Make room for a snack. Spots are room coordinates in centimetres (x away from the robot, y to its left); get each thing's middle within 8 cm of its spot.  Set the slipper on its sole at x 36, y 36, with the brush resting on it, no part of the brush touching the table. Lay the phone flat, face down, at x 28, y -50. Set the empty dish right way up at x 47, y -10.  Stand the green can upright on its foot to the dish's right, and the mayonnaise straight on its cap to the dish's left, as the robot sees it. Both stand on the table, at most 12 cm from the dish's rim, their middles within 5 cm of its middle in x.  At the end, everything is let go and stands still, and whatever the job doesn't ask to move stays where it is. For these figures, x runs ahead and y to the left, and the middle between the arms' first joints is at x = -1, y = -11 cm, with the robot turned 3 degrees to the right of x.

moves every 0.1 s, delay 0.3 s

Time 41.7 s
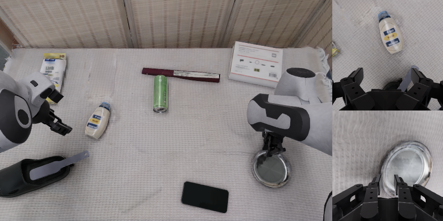C566 R590710302502592460506460409024e571568244 L416674317510599510575499434085e435553211

R504511503501501499476
R503508501500501499476
R502504501499501499479
R501501501499501499488
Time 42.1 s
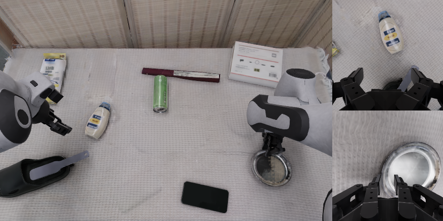C566 R590712302502592461506461408022e571569244 L416674317510599511575499434085e435553211

hold
hold
hold
hold
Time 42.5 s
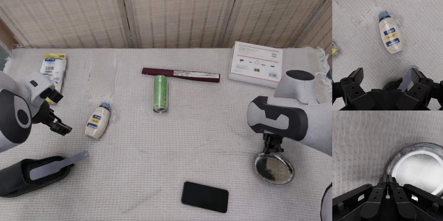C566 R590713302502592461506461408001e572570245 L416674317510599511575499434085e435553211

hold
hold
hold
hold
R500493500496499500499
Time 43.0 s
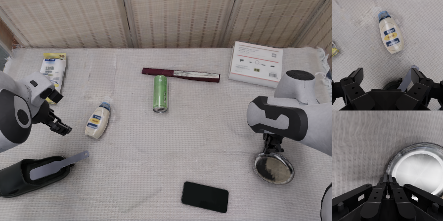C566 R591713302502592461505461408001e572570245 L416674317510599511575499434085e435553211

R500486500492499499499
R500470499485499499499
R500456500479499499499
R500454502479499499499
R501458504482499498499
R502472505488499498499
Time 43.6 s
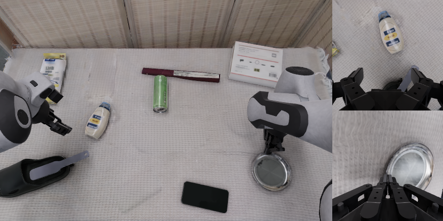C566 R590710301501589454505454411001e571570246 L416674317510599511575499434085e435553211

R503483503493498498499
R503489501495498498499
R503491500496498498499
R502490500497499498499
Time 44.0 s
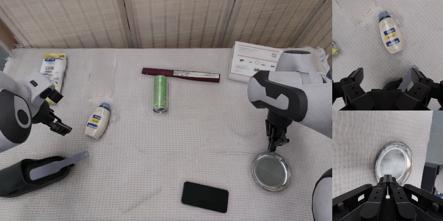C566 R590700302502581441504441419001e571572248 L416674317510599511575499434085e435553211

R502489501498499498499
R501489501
R501492501
R500495499
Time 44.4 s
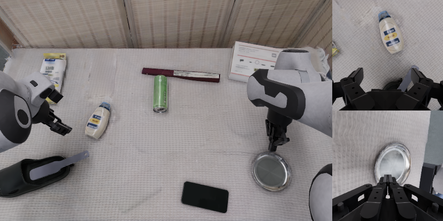C566 R590700301503579439504439421001e571573249 L416674317510599511575499434085e435553211

R500497498
R500498498
R500498498
R500498498
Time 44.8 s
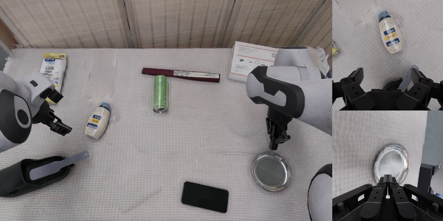C566 R590698302504579438504438421001e571573249 L416674317510599510575499434085e435553211

R500499498
R499499498
R499500498
R499501497
R499501498
hold
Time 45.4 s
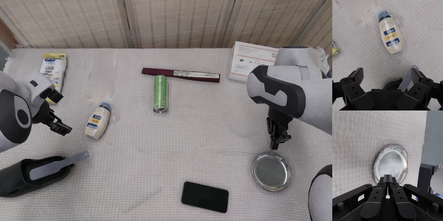C566 R591698302504579439504438421001e571573249 L416674317510599510575499434085e435553211

hold
hold
hold
R500508503507500501522
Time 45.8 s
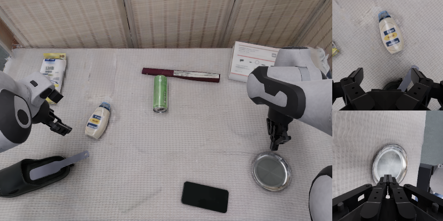C566 R591698302504579438504438422001e570572249 L416674317510599510575499434085e435553211

R499515504514500501522
R499523503519500501519
R498527499520500501511
R498519497515500502500
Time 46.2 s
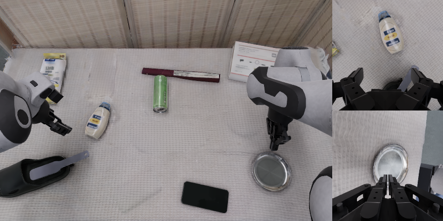C566 R591699302504580440504440420008e570572248 L416674317510599510575499434085e435553211

R498518495511501502500
R498516496509501502500
R499513498508501502500
R499513498505501502500
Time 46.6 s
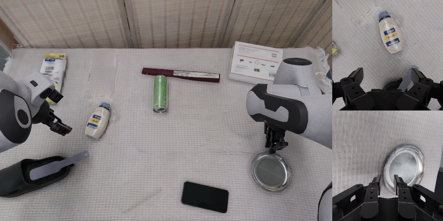C566 R590706303505589454505454411023e570569244 L416674317510599510575499434085e435553211

R500511498504501502500
R500511499503501502500
R500509500502501502500
R501509500502501502500
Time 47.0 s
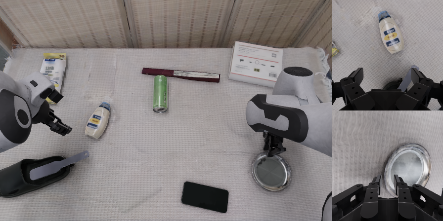C566 R590710301505591459506459409023e570568243 L416674317510599510575499434085e435553211

R501510500502501502500
R501511501502501502500
R501511501502501502500
R501510502502501502500
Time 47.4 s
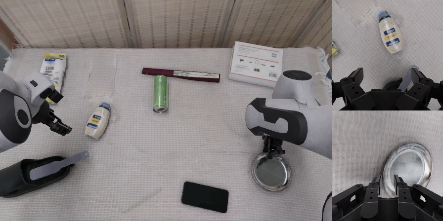C566 R590711300505591459506459409023e570568243 L416674317510599510575499434085e435553211

R501509503
R501508503
R502508504
R502507504
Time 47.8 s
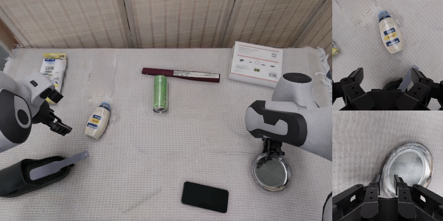C566 R590712299505591460506460409023e571568243 L416674317510599511575499434085e435553211

R501507504
R500505503
R499504503
R499504502
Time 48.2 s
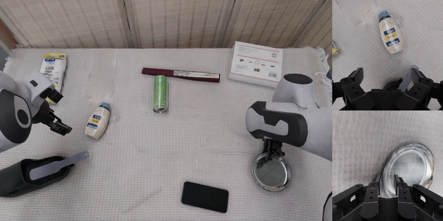C566 R590713299504592461505461408023e571568243 L416674317510599511575499434085e435553211

R499504502
R499503502
R499503501
R499502501
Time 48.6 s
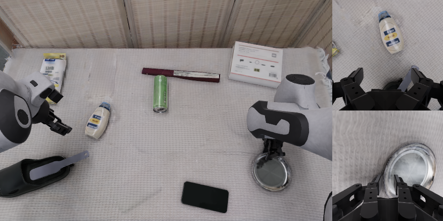C566 R590713299503592461505461408023e571568244 L416674317510599511575499434085e435553211

hold
hold
R499497501
R499497502
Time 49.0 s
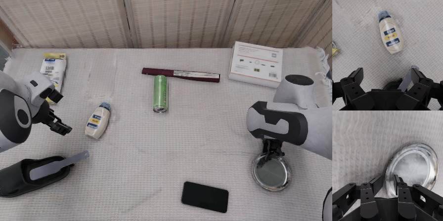C566 R590715299503592461506461408023e572569244 L416674317510599511575499434085e435553211

R499497501
R499497501
R499497501
R499497501
R500497500
R500498499
R500498499
R500498499
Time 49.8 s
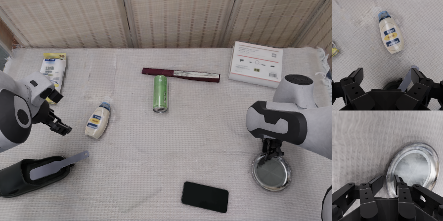C566 R590715300503592461506461408023e572569245 L416674317510599511575499434085e435553211

R500498499
R500499498
R500499498
R500500498
R500500498
R500500498
R500499498
R500499498
R500499498499501500476
R500499498499501500476
R500500498499500500480
R500501498499500500488
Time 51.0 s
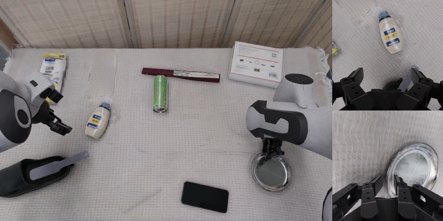C566 R590714300503592461506461408021e572569244 L416674317510599511575499434085e435553211

R500503498500500500491
R500503498500500500492
R500503499500500500492
R500503499
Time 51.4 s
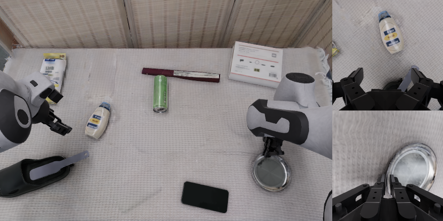C566 R590713300502592461506461408008e571569244 L416674317510599511575499434085e435553211

R500503499
R500503499
R500503499
R500495499496500500492
R500488498493500500492
R501472499486500499492
R501458503481500499492
R502456507482499498493
R503462510484499498495
R505476510490499497495
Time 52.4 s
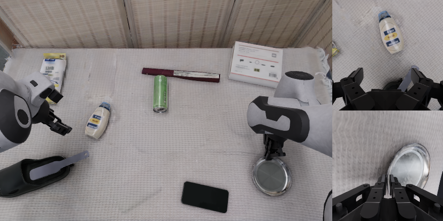C566 R590710296501588452505452412006e571569244 L416674317510599511575499434085e435553211

R506488509494499497495
R507495507497499497495
R506496506498499497495
R506495506498499497495
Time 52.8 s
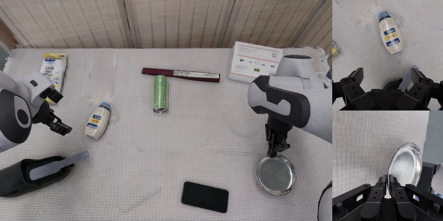C566 R589700297501580441506441420005e571569245 L416674317510599511575499434085e435553211

R506493506498499497495
R506493506499499497495
R504495505
R503498502
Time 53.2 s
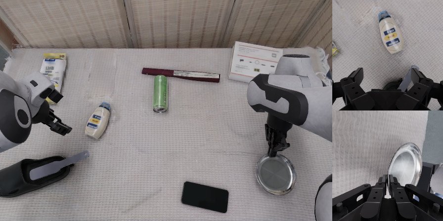C566 R589700297502579439506439421005e571571246 L416674317510599510575499434085e435553211

hold
R501501498
R501501498
hold
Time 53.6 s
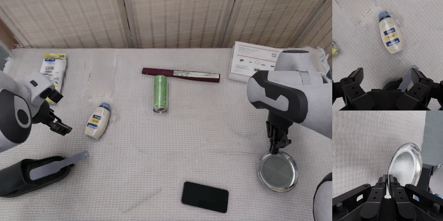C566 R590698299504579439505439421005e570571247 L416674317510599510575499434085e435553211

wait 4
R492500502500503500495
R485501505500505500495
R471502510500510500495
R458502514500514501495
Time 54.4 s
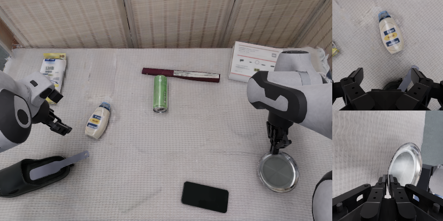C566 R590698299504579438504438421005e570571247 L416674317510599510575499434085e435553211

R453503517500516502495
R450504519500517502495
R450504520500518502495
R449505520500519502495
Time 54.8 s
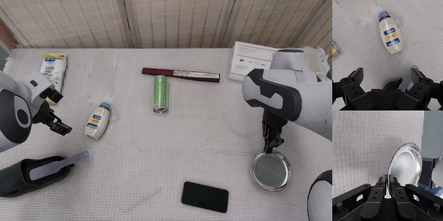C566 R584699300500579438497438421005e569572248 L416674317510599510575499434085e435553211

R462504516500515502495
R461503516500515502495
R459503517500516502495
R453503520500518503495
